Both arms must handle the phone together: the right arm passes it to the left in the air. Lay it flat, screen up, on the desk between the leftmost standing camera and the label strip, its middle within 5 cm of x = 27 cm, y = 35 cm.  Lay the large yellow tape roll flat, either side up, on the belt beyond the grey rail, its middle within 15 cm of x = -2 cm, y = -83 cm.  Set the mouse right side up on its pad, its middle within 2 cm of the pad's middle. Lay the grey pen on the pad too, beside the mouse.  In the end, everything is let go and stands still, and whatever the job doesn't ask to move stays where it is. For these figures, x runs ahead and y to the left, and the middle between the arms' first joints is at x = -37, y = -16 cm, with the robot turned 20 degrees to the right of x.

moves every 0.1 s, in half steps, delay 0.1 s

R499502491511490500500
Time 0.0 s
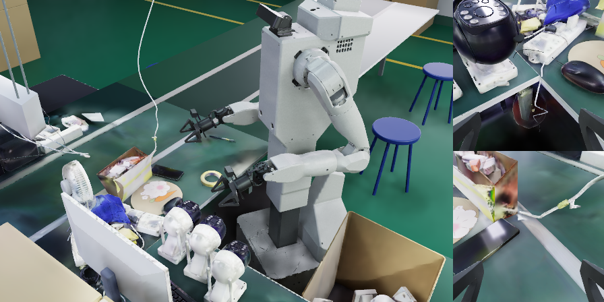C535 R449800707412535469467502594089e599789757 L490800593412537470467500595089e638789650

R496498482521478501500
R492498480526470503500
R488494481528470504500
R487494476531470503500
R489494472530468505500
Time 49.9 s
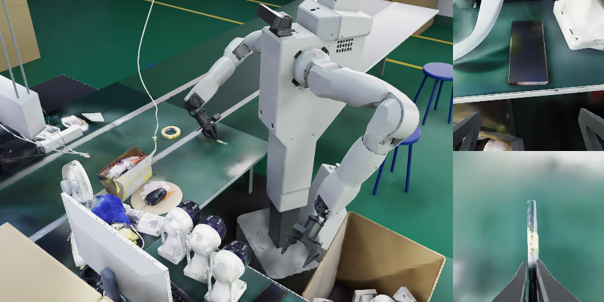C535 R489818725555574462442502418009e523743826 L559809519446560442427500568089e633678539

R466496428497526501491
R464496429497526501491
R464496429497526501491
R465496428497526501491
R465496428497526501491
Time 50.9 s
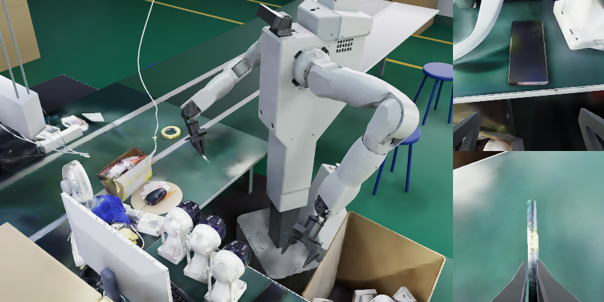C535 R473818692531574441411502455009e523764808 L559809519446560442427500568089e633678539

R466496428497526501491
R468496429499524502492
R466496428500524500491
R467494426498526499491
R467494426497526501491e507546432
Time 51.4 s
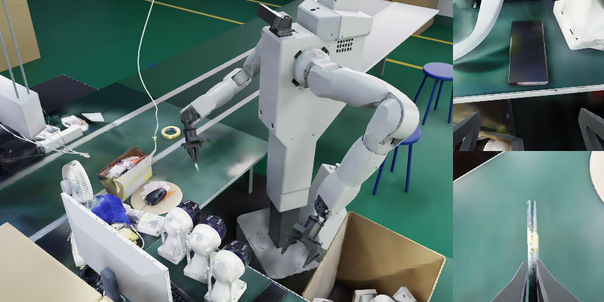C535 R465818675517575436403502477009e523774796 L559809519446560442427500568089e633678539

R471496428497524501491
R470496425498526499491
R466494428498526499491
R467492426497526501491
R467492426497526501491
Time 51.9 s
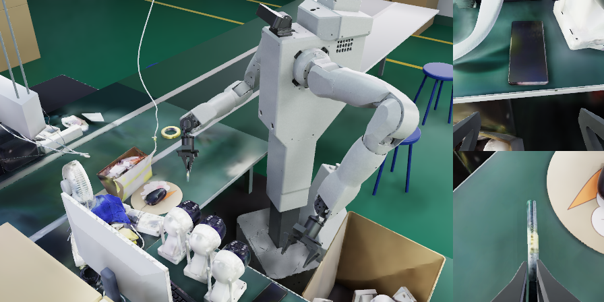C535 R457819657500575434400501502009e525785777 L559809519446560442427500568089e633678539

R469494427498526499491
R469492427498526499491
R467492426497526501491
R468492425497524501491
R470494425498524499491
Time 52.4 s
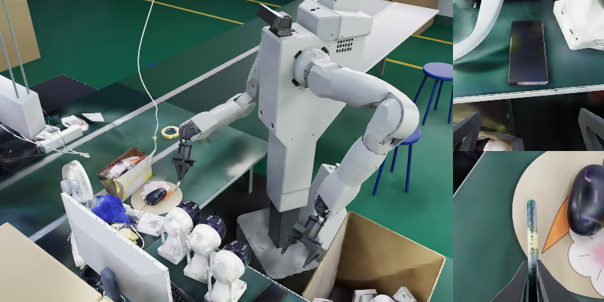C535 R449819643485575436403501523009e528791759 L559809519446560442427500568089e633678539

R469492427496526499491
R469492427496528499491e531516386
R476504432498524499491
R483512436498520499491
R490510458499512497491
